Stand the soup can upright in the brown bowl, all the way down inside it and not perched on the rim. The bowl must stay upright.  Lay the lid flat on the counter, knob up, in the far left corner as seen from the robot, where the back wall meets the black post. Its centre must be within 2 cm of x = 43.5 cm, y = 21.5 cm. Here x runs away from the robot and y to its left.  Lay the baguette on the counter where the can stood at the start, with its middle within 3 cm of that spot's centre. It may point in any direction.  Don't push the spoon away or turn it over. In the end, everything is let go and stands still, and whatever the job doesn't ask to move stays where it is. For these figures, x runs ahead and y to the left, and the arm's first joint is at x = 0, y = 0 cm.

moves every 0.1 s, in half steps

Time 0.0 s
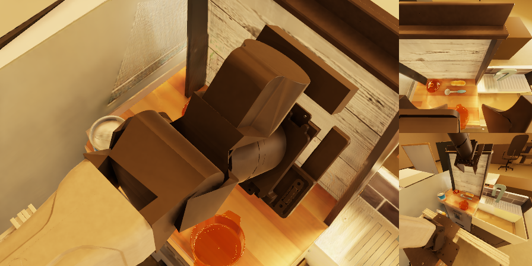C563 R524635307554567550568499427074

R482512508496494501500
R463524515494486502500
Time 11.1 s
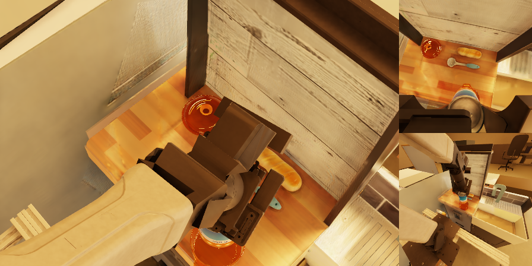C563 R509676305528588538582499443061

R494524481
R494522481
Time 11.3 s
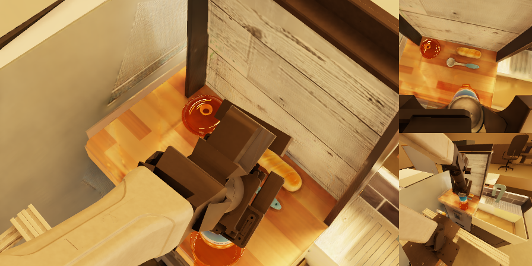C563 R510677304528588538582498443061

R492518484
R491514486
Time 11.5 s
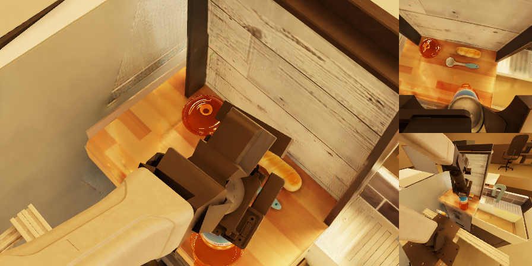C563 R510677304528588538582498443061

R491514486
R491514486
R491514486
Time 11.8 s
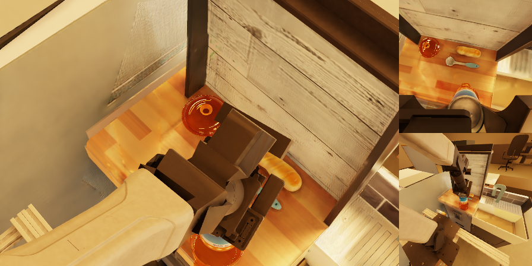C563 R509678303528588538582498443061

R492510488
R496504493
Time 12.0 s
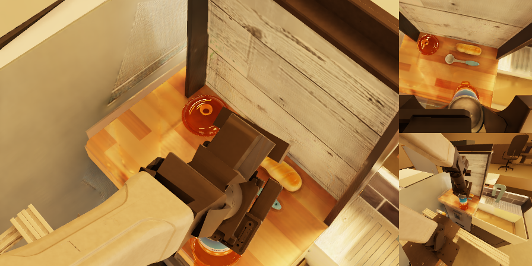C563 R509679302527589537583498444061

hold
hold
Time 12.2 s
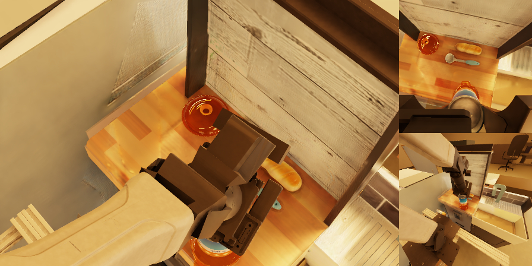C563 R509679302527589537583498444061

hold
hold
R501506497
